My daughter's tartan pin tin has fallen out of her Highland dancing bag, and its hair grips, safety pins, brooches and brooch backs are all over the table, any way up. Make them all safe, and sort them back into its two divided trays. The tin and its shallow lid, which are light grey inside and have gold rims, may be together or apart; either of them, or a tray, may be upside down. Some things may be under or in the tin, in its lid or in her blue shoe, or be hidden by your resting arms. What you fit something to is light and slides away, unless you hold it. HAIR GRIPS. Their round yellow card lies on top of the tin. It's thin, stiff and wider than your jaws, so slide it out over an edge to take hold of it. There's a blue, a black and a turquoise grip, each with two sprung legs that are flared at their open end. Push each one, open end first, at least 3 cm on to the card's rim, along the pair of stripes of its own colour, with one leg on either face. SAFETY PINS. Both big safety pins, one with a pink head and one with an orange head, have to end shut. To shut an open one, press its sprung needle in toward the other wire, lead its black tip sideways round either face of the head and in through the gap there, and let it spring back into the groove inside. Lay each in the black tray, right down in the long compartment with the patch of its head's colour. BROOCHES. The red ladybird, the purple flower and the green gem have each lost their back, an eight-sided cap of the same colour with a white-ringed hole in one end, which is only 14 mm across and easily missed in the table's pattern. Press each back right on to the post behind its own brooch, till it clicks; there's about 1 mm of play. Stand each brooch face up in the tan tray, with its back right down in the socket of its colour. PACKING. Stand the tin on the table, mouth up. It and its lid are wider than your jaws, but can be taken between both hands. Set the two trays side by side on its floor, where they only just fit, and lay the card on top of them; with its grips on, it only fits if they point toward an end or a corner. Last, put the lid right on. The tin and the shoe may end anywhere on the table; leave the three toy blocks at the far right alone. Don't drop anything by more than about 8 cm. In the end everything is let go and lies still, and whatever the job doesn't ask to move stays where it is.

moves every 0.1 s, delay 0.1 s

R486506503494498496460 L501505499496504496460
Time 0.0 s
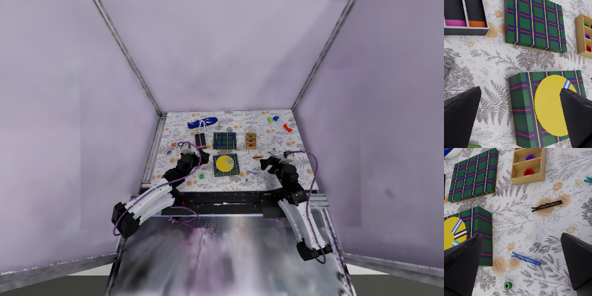C560 R565700345484533593592540502084 L467702357529538588586450494084

R473512507488495492460 L502509498491508492460
R474511507489496492460 L502509498491508492460
R478503513491501492460 L506513494490511491480
R479491519496505494460 L511515491489514490485
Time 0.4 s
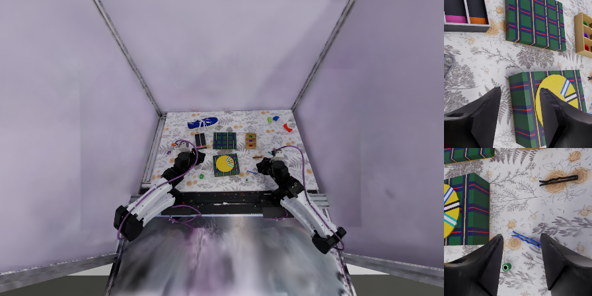C560 R556710344478551583595529507033 L466704358533541585583445495036

R475484519499504497476 L510514491490514490495
R468491520496502495500 L509512492490513489500
R468495520495502495500 L512511491490515488500
R469490520496502497500 L513508492492514488500
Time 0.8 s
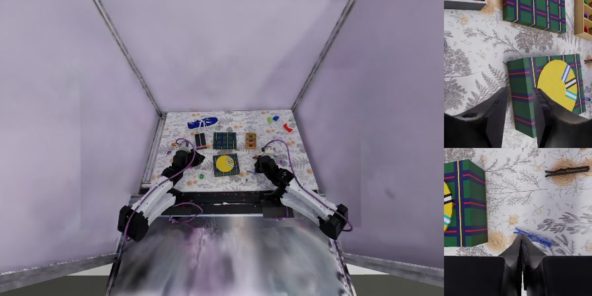C560 R549714346483563576598519507000 L466710356543549576578438495026

R464493520495500497500 L513506493492514487500
R462496519494500496500 L513504493493515486500
R464494517495500497500 L512502495494514487500
R462496517493499496500 L511504495494514486500
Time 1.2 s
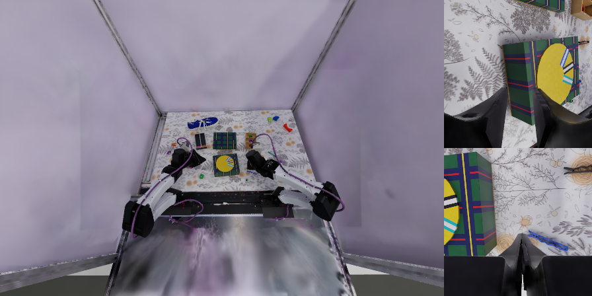C560 R538718350487574566599510508000 L468715354555553565571429497026

R463500515491498494500 L513504494495516486500
R467500512492498494500 L511502495496514487500
R467504508489497493500 L511502494496515487500
R472504504489497493500 L510500494497515487500
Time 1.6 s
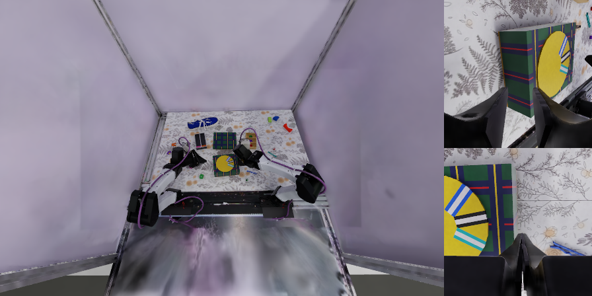C560 R527721354492581558599502511000 L469719353567553553562421500026

R473502505488497493500 L509501495498515488500
R483500502492498495500 L509503494496516486500
R493496498495499497500 L509502495496517485500
R500493495 L508498497499514487500
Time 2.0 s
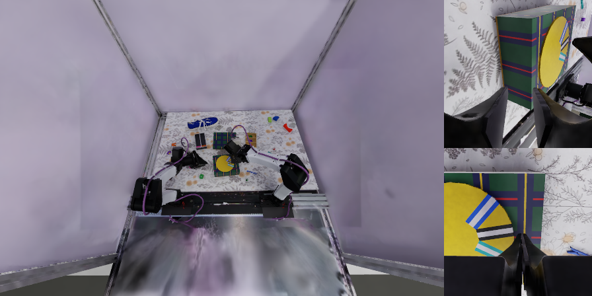C560 R519724357496587549599497514000 L471724351577550539553415504026

R500491497 L508494499500514487500
R498490499 L508489502503513488500
R497489500 L507491504502513488500
R497490501 L505492503502511490500
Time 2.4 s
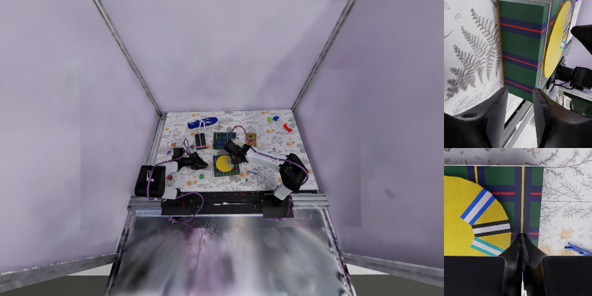C560 R520724355497588547599495515000 L472727349585545527545411508026

R498492501 L504493501501511489500
R500495501 L504494500500511488500
R501497500 L504496499497512487500
R500497501 L504496498497510489500
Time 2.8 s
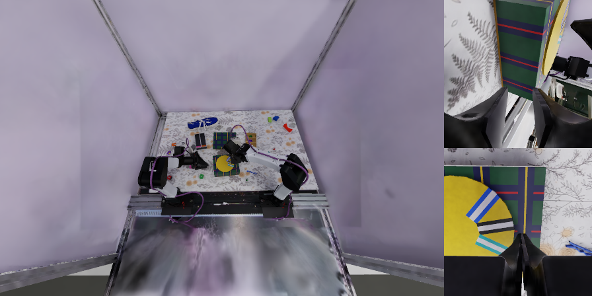C560 R519723355497588547599496515000 L473728350590539519538408508026

R500497501 L503492497500508491500
R500497501 L502489497502505493500
R500498501 L501489499503504495500
L501490500502503496500
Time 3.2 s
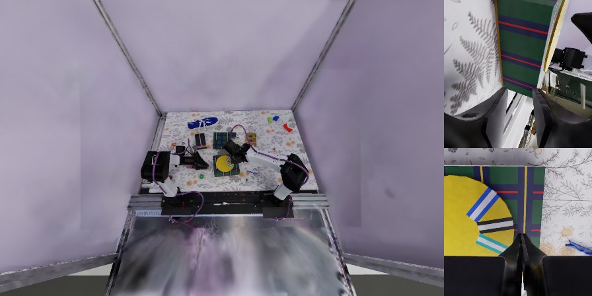C560 R519722355496588548599496515000 L473729349593535513534407509026

L501490500502503496500
L500492500502502496500
L500494500501501497500
L500497500
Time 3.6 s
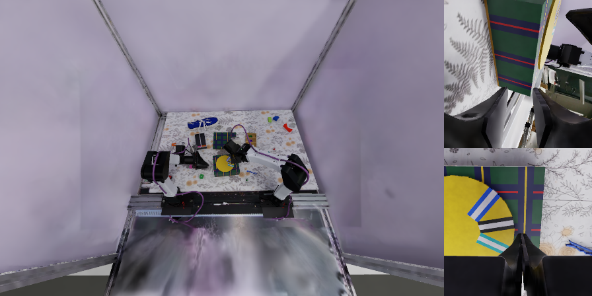C560 R519722355496588548599497515000 L474727349594532512532405507026

hold
hold
hold
hold
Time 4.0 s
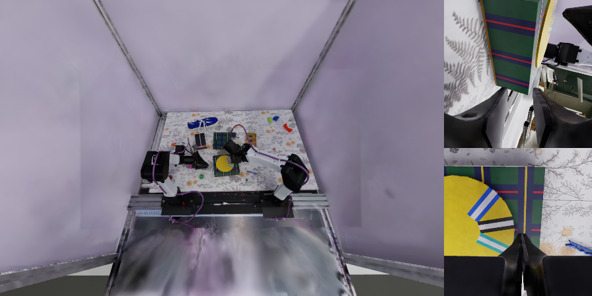C560 R519722355496588548599497515000 L474727349594531511530405507026

R501505503501501500500 L505500501
R501509505 L510499501500501501500
R501509504 L509499502
R503513503 L510500502
R504517501500501499500 L509501504
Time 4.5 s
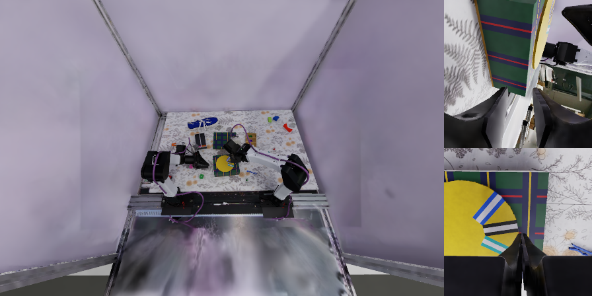C560 R518721357494587549599498515000 L475726349595531510530405507026

R506520501 L510501505
R506517500 L510502505502499501500
R505513501 L510504505502498502500
R505512501 L510505504501498502500
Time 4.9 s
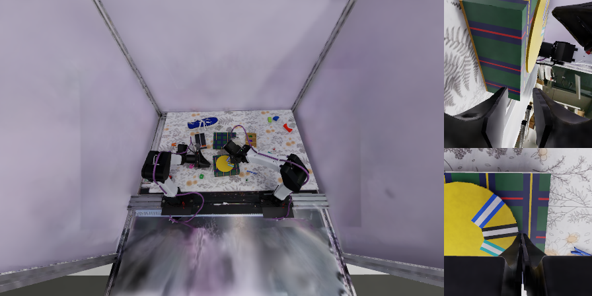C560 R518723357493586550599499514000 L478724350595529509528404505026

R506512500499501497500 L507507502500497503500
R506512499498501497500 L504509501499497503500
R507512499498501497500 L501510500499497503500
R506512498498501497500 L500510500499497504500
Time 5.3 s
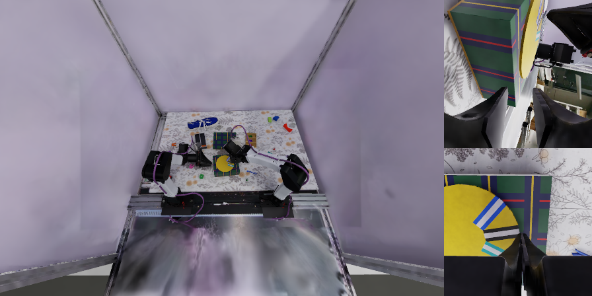C560 R518724357493586551599499514000 L480724351596528510528404504026

R505510499498501497500 L500510499499497504500
R503505500 L500511499498497504500
L501509498498498503500
L501506500
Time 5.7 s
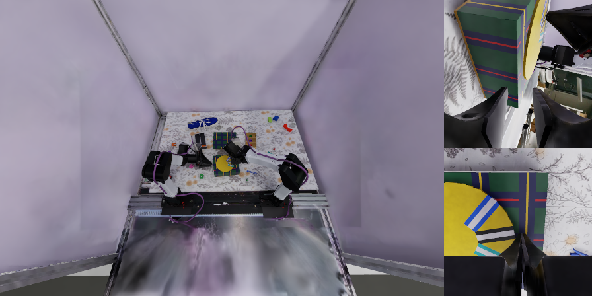C560 R519726357495587550599498514000 L480725351595530511529405505026

R501502501 L500503501
hold
hold
hold
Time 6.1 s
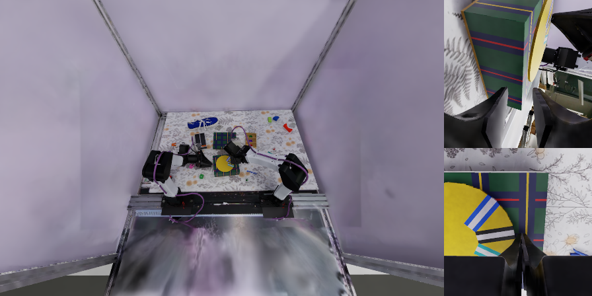C560 R519726357495587550599498514000 L480726351594531512531405506026

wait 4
R495501499
R488501498
R483501497500500500500
R480501497
R478501494
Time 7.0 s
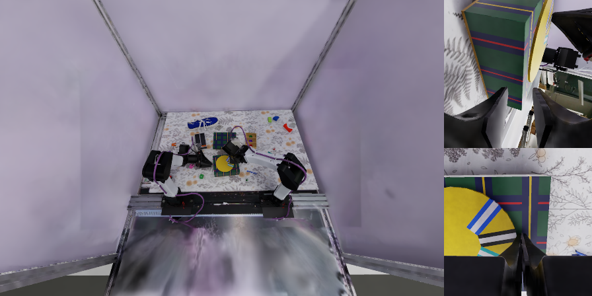C560 R517726357497586551599496513000 L480726351594531512531405506026

R475501494
R475501493497499502500
R476501492497499502500
R479501491496499502500
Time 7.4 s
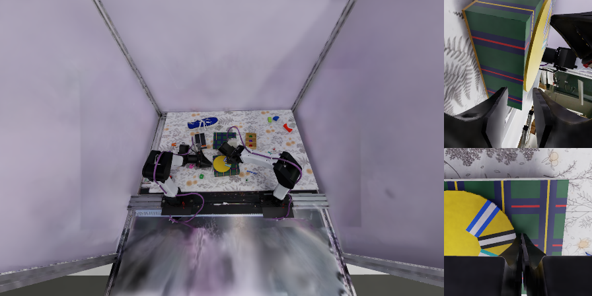C560 R513726358498585552599495512000 L480726351594532511531405507026

R484501491496499502500
R485501491496498502500
R484501490496498502500
R481501490496498502500
